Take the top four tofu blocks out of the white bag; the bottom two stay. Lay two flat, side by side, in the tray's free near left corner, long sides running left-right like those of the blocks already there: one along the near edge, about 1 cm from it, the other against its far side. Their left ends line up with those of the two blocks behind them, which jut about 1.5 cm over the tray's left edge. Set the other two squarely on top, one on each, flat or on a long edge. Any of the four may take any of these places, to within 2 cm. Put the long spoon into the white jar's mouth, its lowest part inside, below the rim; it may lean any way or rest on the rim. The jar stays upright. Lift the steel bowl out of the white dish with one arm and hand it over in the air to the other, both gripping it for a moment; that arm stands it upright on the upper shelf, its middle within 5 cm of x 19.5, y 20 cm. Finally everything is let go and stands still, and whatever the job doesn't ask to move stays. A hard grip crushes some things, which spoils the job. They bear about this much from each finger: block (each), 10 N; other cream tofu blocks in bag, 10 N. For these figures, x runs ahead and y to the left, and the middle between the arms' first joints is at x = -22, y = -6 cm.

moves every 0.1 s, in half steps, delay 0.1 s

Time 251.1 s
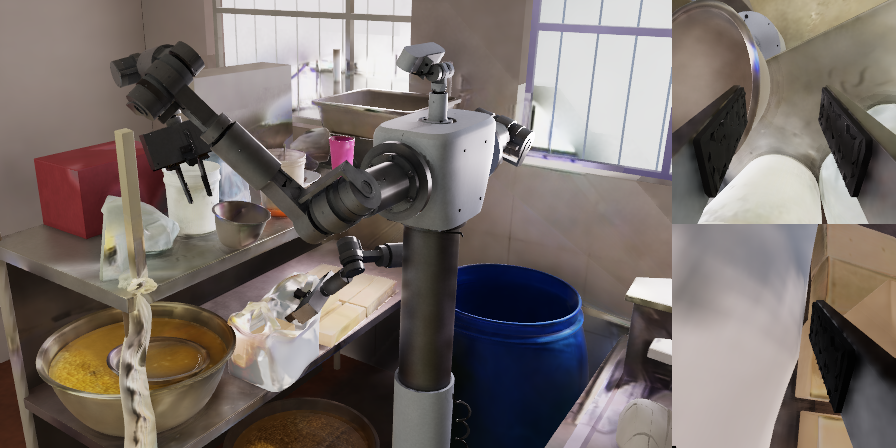C520 R463751733440568542539479589024e576698741 L417627645528595490416520449041e425542582

hold
R511492492500500503500
R525484487
R529486492501498502500
R526490498
R526490498
R519492499
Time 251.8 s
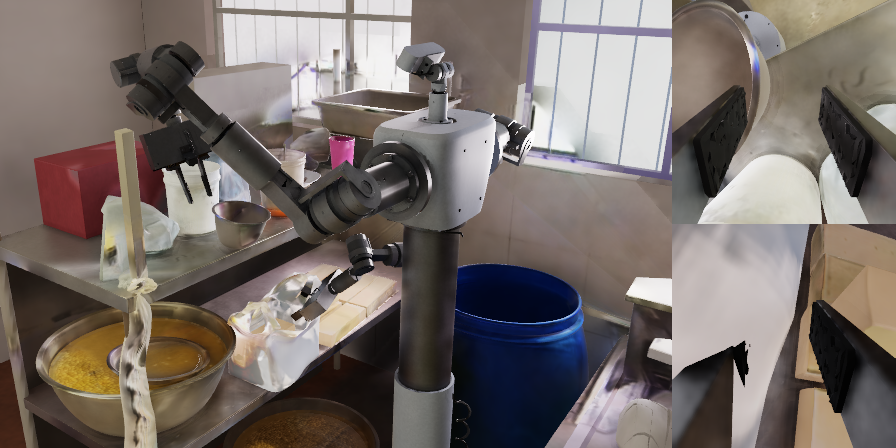C520 R469746730438567541539480590024e581700742 L417627645528595490416520449041e425542582

R517496507501500502500
R522496514
R514498509
R502488499504500505500
R495476489505500506500
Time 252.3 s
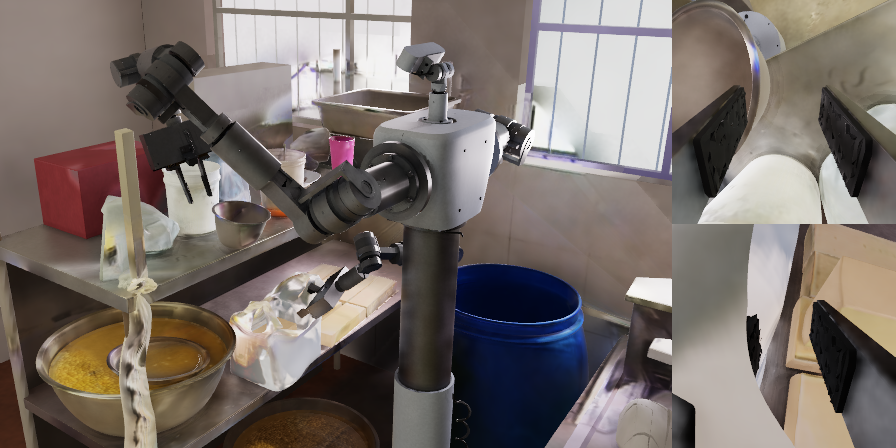C520 R472745730437565542539480590025e584701744 L417627645528595490416520449041e425542582

R495468489505500506500
R495460489506500508500
R497456492506500508500
R498454494505500506500
R499474496
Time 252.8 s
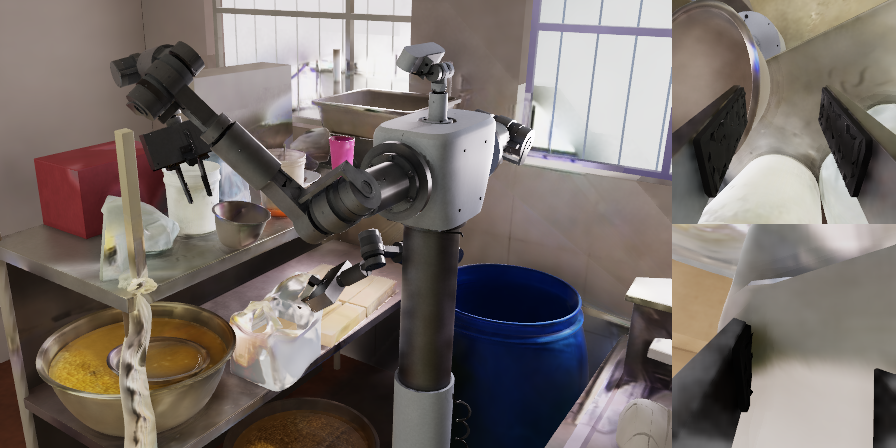C520 R471735729433559545540478589025e584701742 L417627645528595490416520449041e425542582

R500494497
R500500500
hold
R500502500e501500502
R498504497500496497500e503500500
R497506492504492495500e502500499
R496510491504488492500e502500499
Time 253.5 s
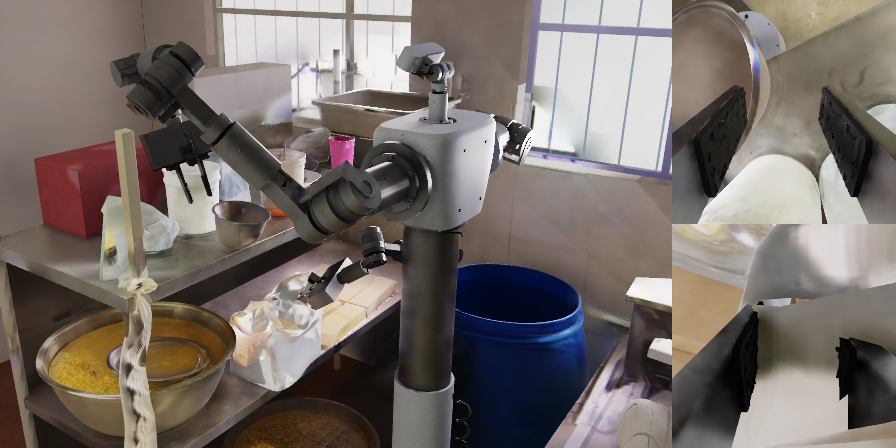C520 R471733728432558545538476589025e583701741 L417627645528595490416520449041e425542582

R493512487505486489500e503502498
R489514485506484488500e501502494
R490516483506478488500e505502496
R489516481508476487500e505502496
R488516479508474487500e503502493
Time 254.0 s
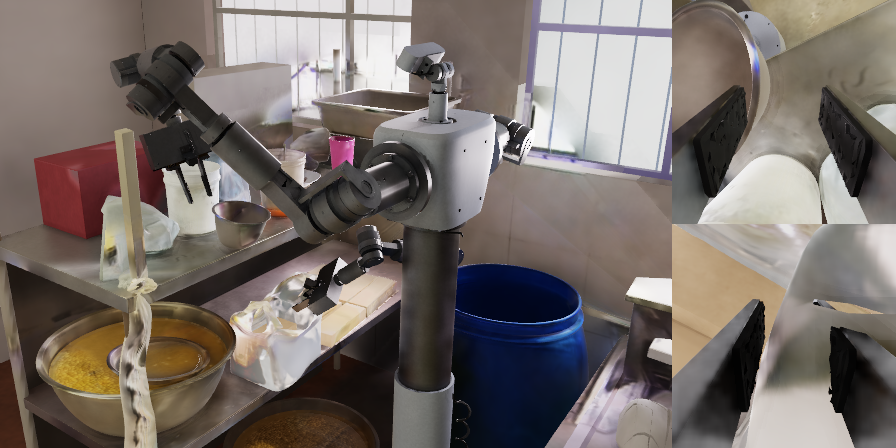C520 R468737723432563537519467593025e584701740 L417627645528595490416520449041e425542582

R485516476509472489500e505502494
R485514476509470489500e504502492
R482512476510468490500e504502492
R482510476511468492500e503502493
R482506476510468493500e503502493
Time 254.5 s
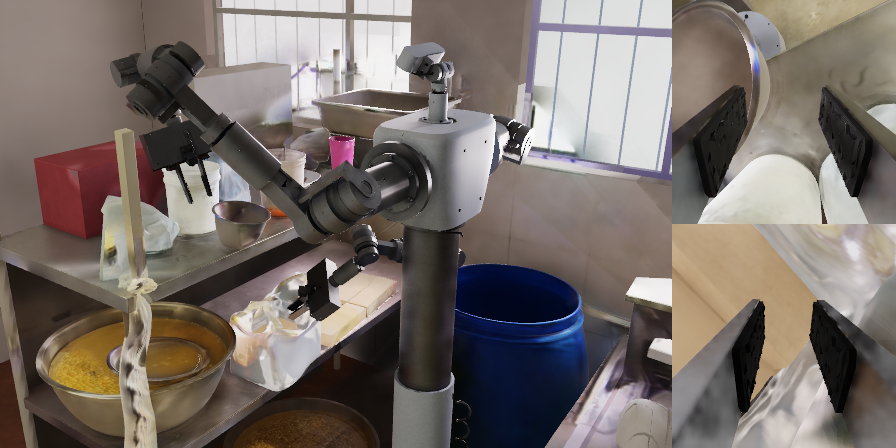C520 R464740717430568523488457590025e585702738 L417627645528595490416520449041e425542582

R481502477511468495500e504502492
R479500478510468497500e504502492
R479498481510468500500e507502493
R478494484511468502500e506502491
R478492486512470503500e504502492
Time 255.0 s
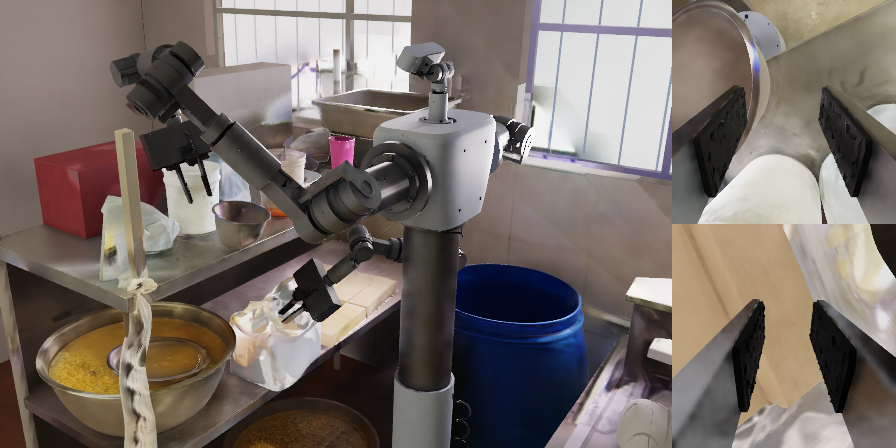C520 R458740711427568508459448575025e586702736 L417627645528595490416520449041e425542582

R477490489514472505500e503502493
R480488492513474508500e504502495
R479486495511478509500e505502494
R479484498511480509500e501500492
R481484501511482509500e501500494
